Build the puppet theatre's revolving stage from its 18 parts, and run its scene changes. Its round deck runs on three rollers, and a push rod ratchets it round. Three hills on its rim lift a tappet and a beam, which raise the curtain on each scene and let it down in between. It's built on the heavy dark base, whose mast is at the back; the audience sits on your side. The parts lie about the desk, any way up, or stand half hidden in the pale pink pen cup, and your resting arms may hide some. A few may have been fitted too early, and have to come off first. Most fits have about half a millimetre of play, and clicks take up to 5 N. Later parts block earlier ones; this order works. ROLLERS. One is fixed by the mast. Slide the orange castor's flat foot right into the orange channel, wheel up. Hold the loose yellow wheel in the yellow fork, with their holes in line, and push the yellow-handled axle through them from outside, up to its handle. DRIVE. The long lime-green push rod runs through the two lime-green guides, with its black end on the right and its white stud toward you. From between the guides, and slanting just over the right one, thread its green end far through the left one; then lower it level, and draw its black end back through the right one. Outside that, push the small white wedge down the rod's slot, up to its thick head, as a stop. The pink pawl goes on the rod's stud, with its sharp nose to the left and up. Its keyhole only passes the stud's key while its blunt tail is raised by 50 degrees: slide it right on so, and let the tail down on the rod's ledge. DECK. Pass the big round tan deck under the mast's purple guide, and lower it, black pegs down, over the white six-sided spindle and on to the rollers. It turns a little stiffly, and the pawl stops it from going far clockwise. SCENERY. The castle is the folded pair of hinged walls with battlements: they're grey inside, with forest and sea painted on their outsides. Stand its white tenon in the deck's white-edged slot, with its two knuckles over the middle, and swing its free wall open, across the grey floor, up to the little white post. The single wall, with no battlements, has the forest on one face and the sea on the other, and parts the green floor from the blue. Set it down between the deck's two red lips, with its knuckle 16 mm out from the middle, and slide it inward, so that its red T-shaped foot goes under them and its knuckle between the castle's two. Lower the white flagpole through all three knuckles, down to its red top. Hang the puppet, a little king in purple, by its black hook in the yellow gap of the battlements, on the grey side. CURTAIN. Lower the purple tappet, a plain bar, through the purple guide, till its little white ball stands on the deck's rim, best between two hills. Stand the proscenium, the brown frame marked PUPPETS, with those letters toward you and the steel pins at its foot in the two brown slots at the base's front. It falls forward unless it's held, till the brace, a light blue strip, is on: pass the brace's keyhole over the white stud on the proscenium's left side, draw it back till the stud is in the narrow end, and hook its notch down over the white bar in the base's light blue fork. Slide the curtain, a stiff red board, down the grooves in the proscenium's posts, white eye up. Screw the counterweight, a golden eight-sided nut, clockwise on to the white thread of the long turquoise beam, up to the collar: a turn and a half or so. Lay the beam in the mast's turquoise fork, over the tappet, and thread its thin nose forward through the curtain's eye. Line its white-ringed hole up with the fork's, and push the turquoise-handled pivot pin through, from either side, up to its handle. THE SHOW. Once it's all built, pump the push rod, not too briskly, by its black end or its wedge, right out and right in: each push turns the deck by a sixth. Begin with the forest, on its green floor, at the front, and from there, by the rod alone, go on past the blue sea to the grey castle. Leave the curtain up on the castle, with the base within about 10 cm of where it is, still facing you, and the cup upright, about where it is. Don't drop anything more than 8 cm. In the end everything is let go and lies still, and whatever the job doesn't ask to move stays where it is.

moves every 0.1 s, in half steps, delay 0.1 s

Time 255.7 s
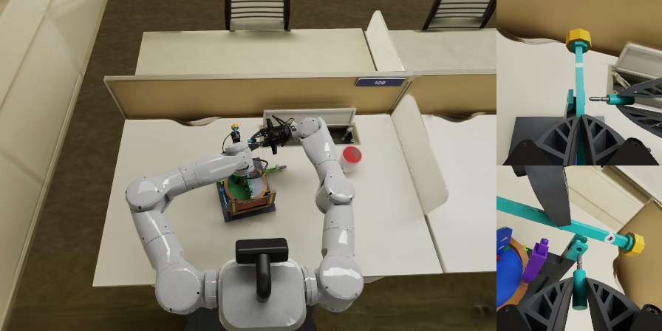C560 R506770434411545505480450584013e573728353 L494764424498576565596483522008e426711343

hold
hold
hold
hold
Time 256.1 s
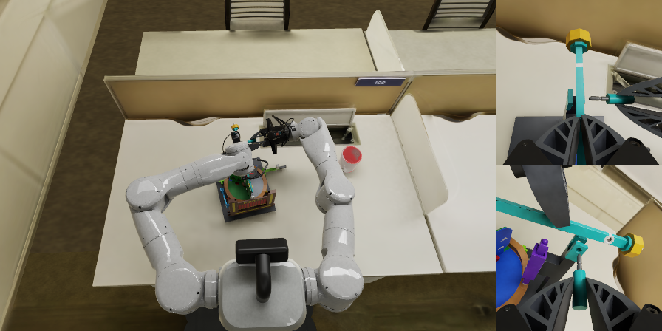C560 R506770434411545505480450584013e573728353 L494764424499576565596483522008e426711343

L500508498
L500516498
L498516498
L498514498
L494510499
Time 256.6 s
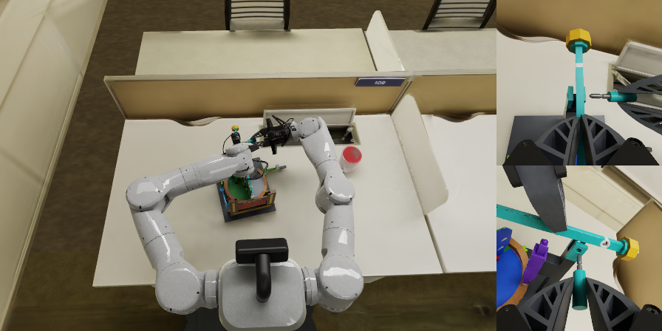C560 R506770434411545505480450584013e573728353 L495766424499576566596482522008e426711343

L492508497498500502493e498484498
L494506497499500508493e508478503
L494508499497498514493
L496506500496498517493
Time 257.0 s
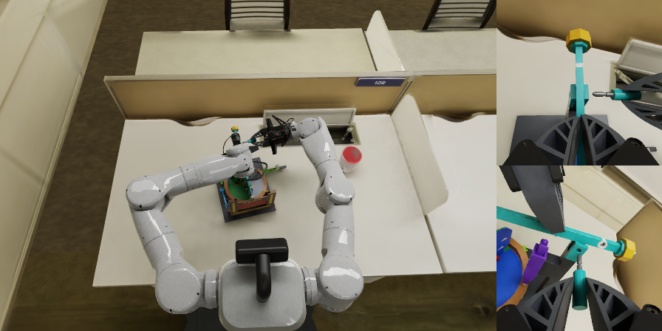C560 R506770434411545505480450584013e573728353 L494767423495576565597487522008e428709344

L496506500494498517493
L498508500496496517493
L498510500497496514493e531472511
L500512500499498508493e521472506
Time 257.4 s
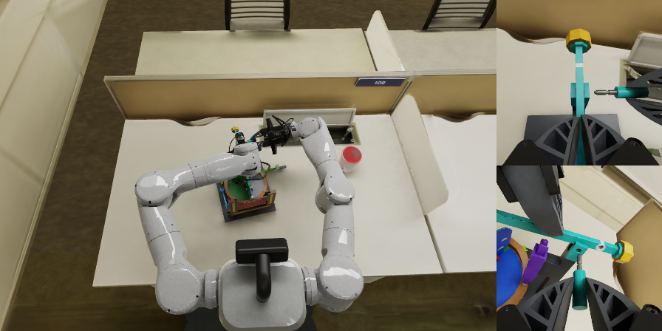C560 R506770434411545505480450584013e573728353 L494769423486577562597498524008e433707346

L500506504
L500504502
hold
hold
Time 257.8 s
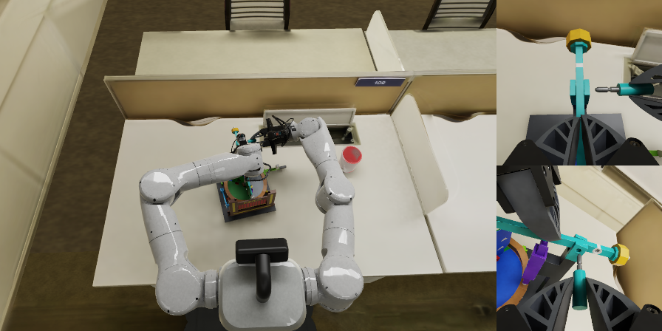C560 R506770434411545505480450584013e574727353 L494770424484577562597499525008e435705347

hold
R498500498502500498490 L502504496
R496498498501500494490 L503504494
R500500498501500492490 L503504490
R498500500503500492490 L503504488e502480498
L505504487e504474498
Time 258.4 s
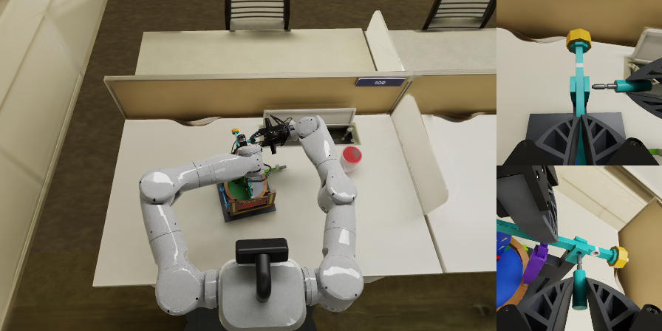C560 R505769434413549505477450583013e575727353 L494770422485577562597499525008e435704346

L503502488
L505502485
L506504481
L506504479
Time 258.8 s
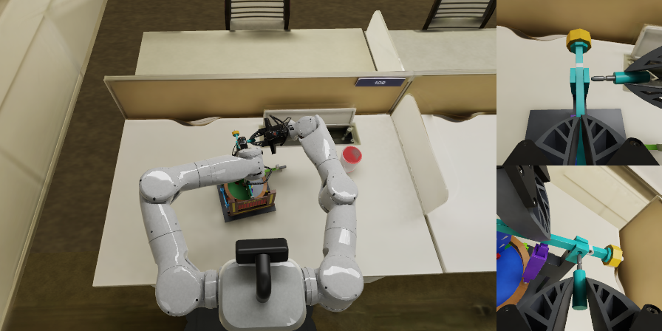C560 R505769434413549505477450583013e576726353 L495771420484577562597499525008e436701346

L506504479e504476498
L505502487e504476498
L501502494
hold
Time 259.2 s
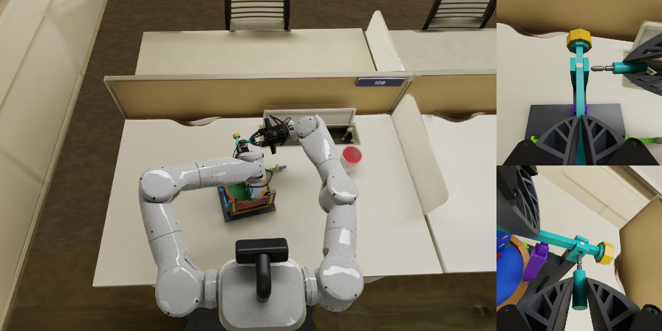C560 R505769434413549505477450583013e576726353 L496771418484577562597499525008e436699346

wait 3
R496500498 L502502496500500498492
R492500497 L502502496
R490500497502502500490
R490500497 Le506482497
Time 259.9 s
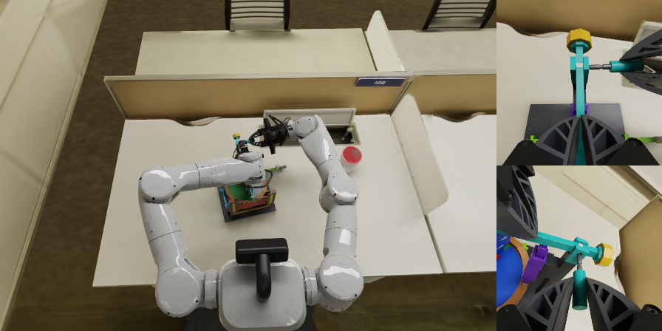C560 R504769434413550507477449583013e577726353 L496771417485577563597499525008e436698346

R485502493 L502500498500500498514e508478497
R479500494 L500500500500500500506
R481500494
R485500495
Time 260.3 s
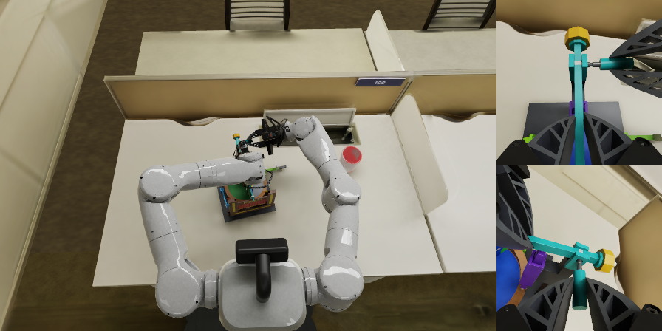C560 R501769433413550507478449583013e578726352 L496771417485577562597498525015e437696345

R487500495
R487500495 Le508482497
R485500495 Le508480497
R485500495 L498494502
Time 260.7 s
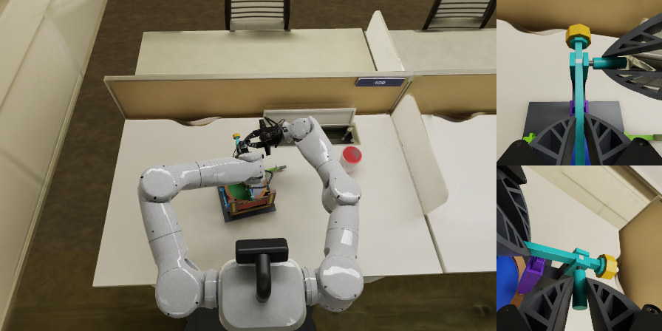C560 R499769432413550507478449583013e578727352 L496771417485577562597498525014e437695345

R490500497
R492500497
R496500498
hold
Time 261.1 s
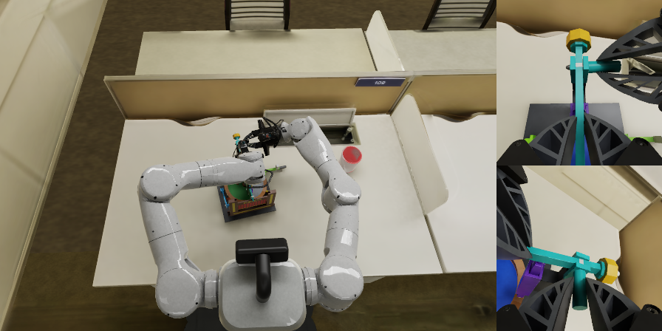C560 R498769432413550507478449583013e578727352 L496771417485577562597498525014e437694345

hold
hold
hold
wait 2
R498500498500500498514 L502500500500500500512
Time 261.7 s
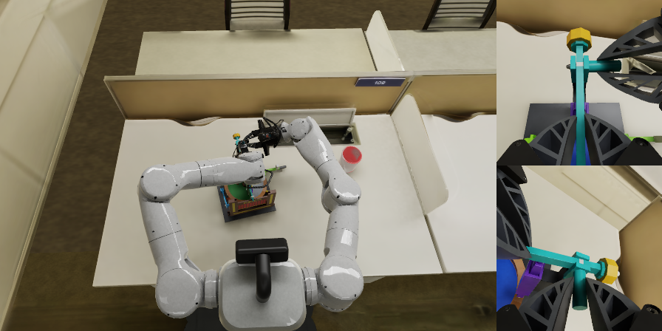C560 R498769432413550507478449583013e578727352 L496771417485577562597498525014e438694345

R498500498500500498514 L500500500500500500512
R498498498500500500511 L500500500500500500508
R504500504
R504500502
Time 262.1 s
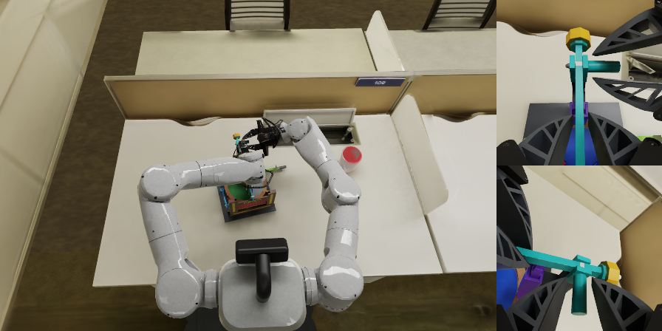C560 R497769432413550507477449583026e578727352 L496771417485577562597498525026e438694345

hold
hold
L501488490
L504474480
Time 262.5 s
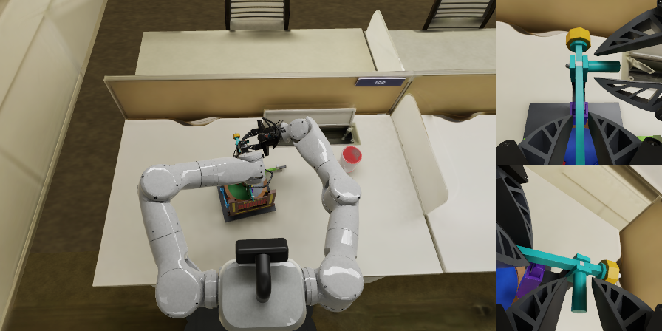C560 R498769432413550507478449583026e578727352 L496771416485577562597498525026e437693344

L491460467
L474456456
R516490500 L447460453
R532482499 L431464452
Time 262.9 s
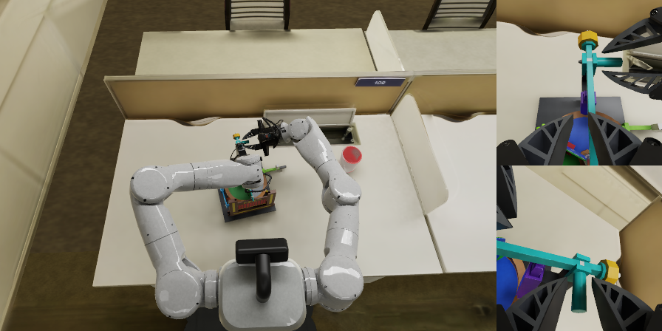C560 R499769432414550507477449583026e580726352 L491763408486577562597498525026e429689340

R560500494497504488500 L421468451
R575524491492510475500 L419470452
R585554488488514463500 L428472457
R587574488490514457500 L434474460
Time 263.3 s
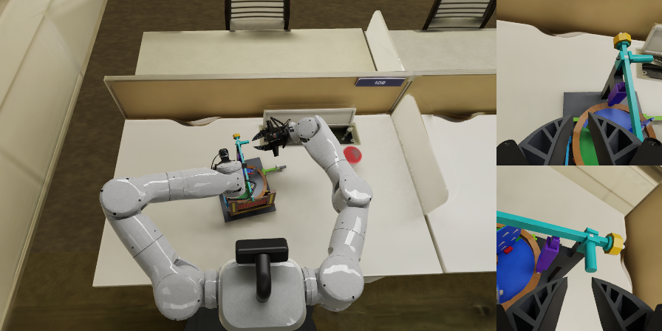C560 R513774431424564510476458588026e587724350 L476758398485577562597498525026e416687329

R587582486492514455500 L451482471
R587580488492514455500 L464486481e474488464
R585580486492514457500 L481492492e492482481
R585582484494514456500 L494494499
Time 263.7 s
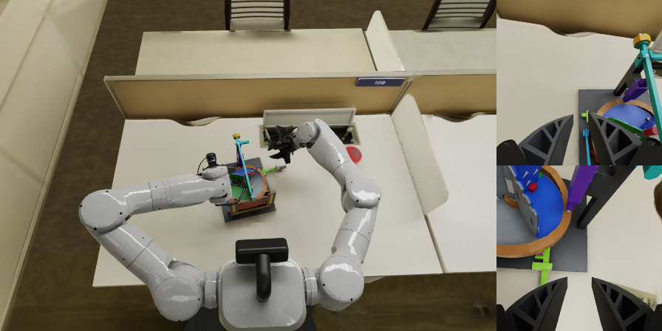C560 R532791428450586513475472593026e592721348 L469755393485577562597498525026e408686322

R573572485494514462500
R561560484495512470500
R541544488496508478500
R529532491496506484500 Le508486499
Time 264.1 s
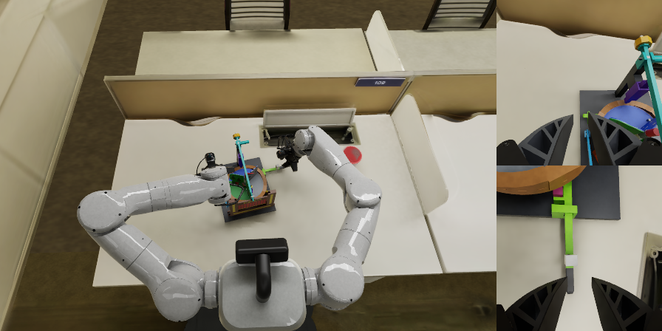C560 R545803426472595513478480596026e593721348 L468755393485577562597498525026e408684321

R512518495497502492500 Le508486499
R504508496 L498496502
R500502498
hold
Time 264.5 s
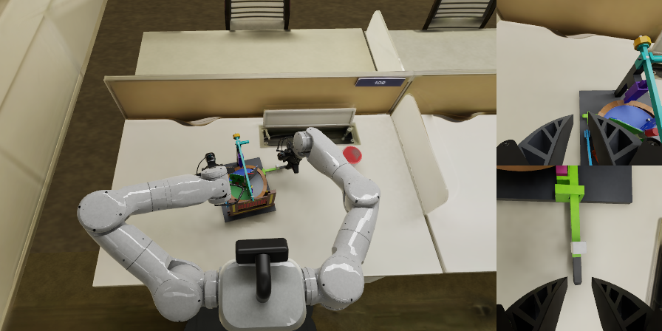C560 R547805425476596513478482596026e593722348 L468755393485577562597498525026e409683321

hold
R500502496
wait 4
Re494472505
Re483446512
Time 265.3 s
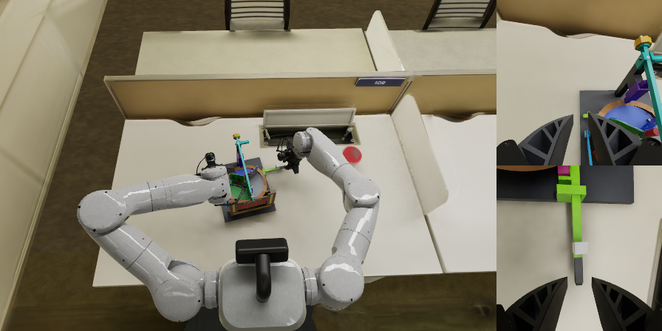C560 R546806424475596512479483596026e592719349 L468755393485577562597498525026e409683321

R505498506e473434513
R504500504e463434514
R505490514e455428512
R504476524508502501500e447426511
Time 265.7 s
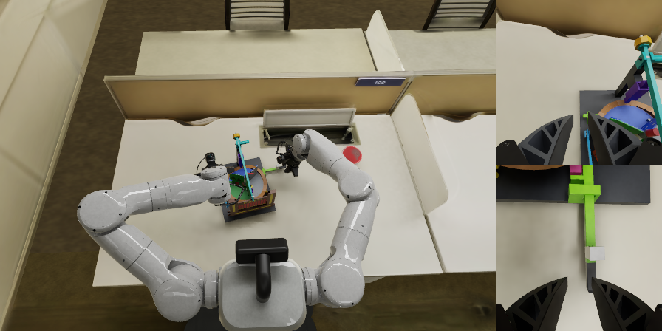C560 R546809422476597508477486596026e587711351 L468755393485577562597498525026e409683321

R504476526508502501500e437426510
R506480522508504501500e421426510
R510484517506504501500e402424509
R512480521508506501500e384424509
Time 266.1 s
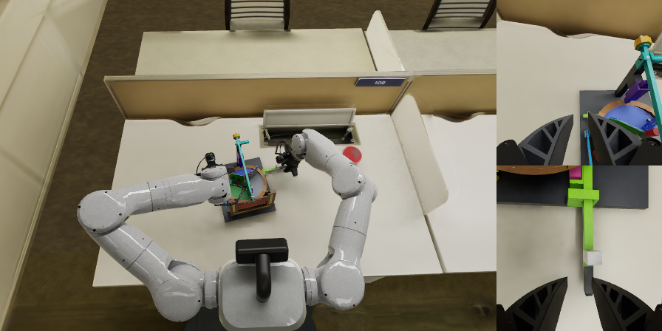C560 R544809422475597508476486596026e581706352 L468755393485577562597498525026e409683321

R517476527508506499500e366426507
R521472532510508499500e378432506
R526466540512510499500e390438503
R529460545514510499500e404442501
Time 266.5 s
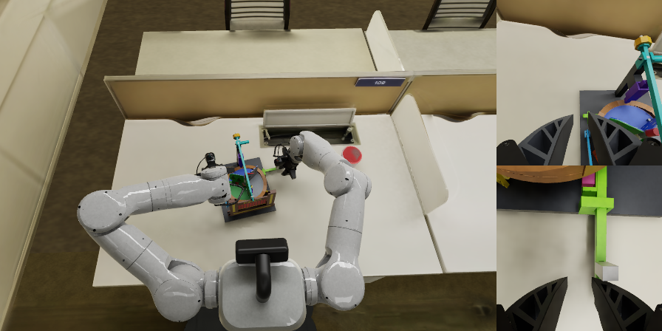C560 R543811419475597504474489596026e575703353 L468755393485577562597498525026e409683321

R531456551516510498500e417448498
R533452555518512498500
R534450557518512500500
R527456548514510503500e449464497
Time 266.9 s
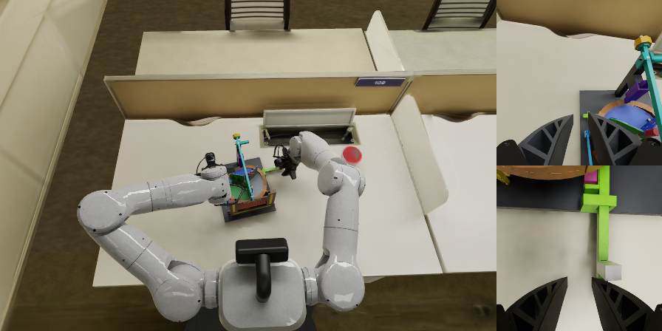C560 R544810420476597506474487596026e570701353 L468755393485577562597498525026e409683321

R522464540512510501500e447468497
R525460548516510498500
R525456552516510500500
R525456550514510503500
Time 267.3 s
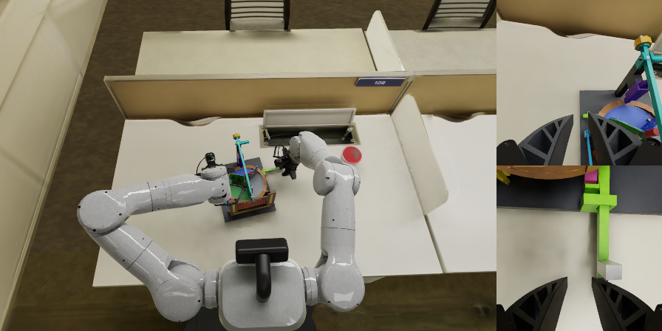C560 R544809421475597508475486596026e567699353 L468755393485577562597498525026e409683321

R519472532510508501500
R516484519506506499500
R515492509
R509496507
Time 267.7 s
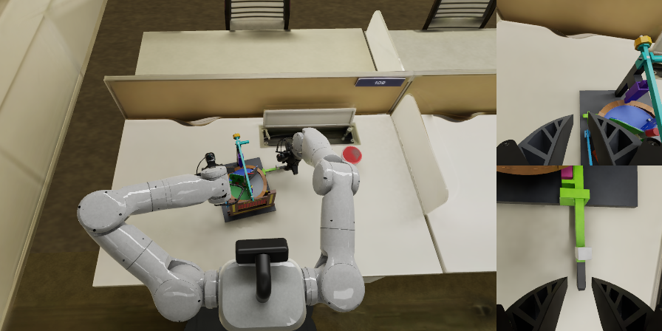C560 R546806424475596511478483596026e566697353 L468755393485577562597498525026e409683321

R505496506
hold
hold
hold
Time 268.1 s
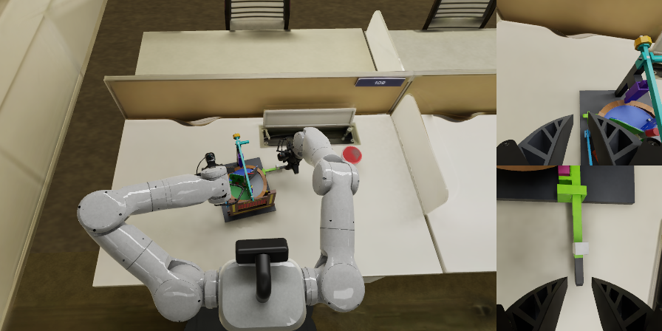C560 R546806425475596512478482596026e565697353 L468755393485577562597498525026e409683321

hold
R498512502498500498496
R494524505494500497500
R492530503494500499500
R490528505
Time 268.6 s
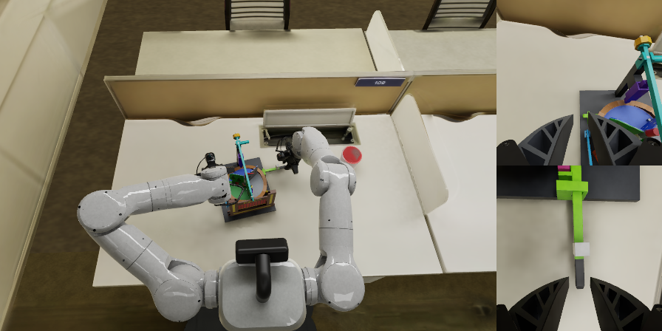C560 R546809426477597509478485596023e564701354 L468755393485577562597498525026e409683321

R494524503
R494520501
R496510500
R498504498
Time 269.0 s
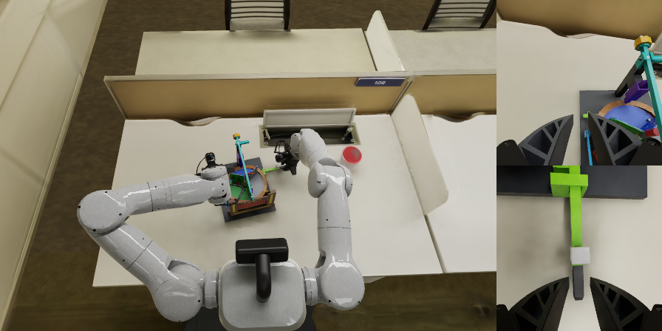C560 R545813426476597509478485596023e564705355 L468755393485577562597498525026e409683321

R498502500498500500477
R498502500498500500477
R498500500500500500490
R498500500502500500490
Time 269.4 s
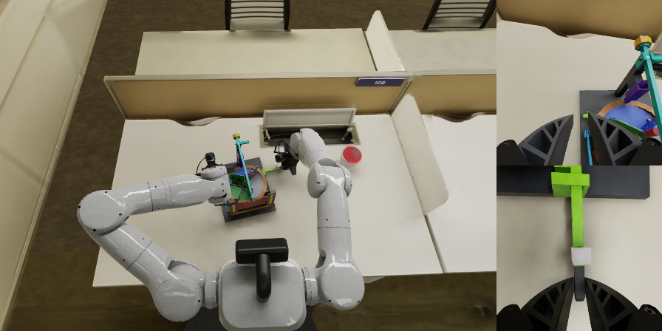C560 R545813426477597508478486597011e564706355 L468755393485577562597498525026e409683321

R498500500500500500490
hold
hold
hold
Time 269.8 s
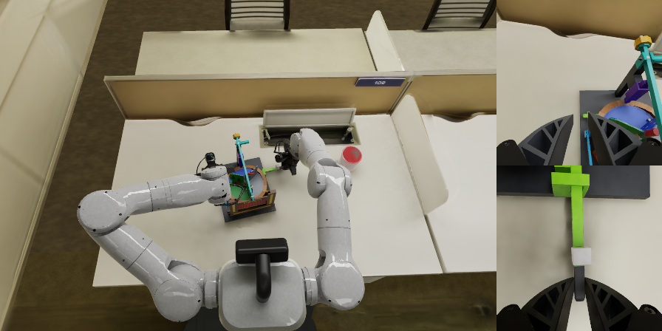C560 R545813426477597508478486596011e564706355 L468755393485577562597498525026e409683321

hold
R506500501500500500506
R515500505
R518500504
R523500506
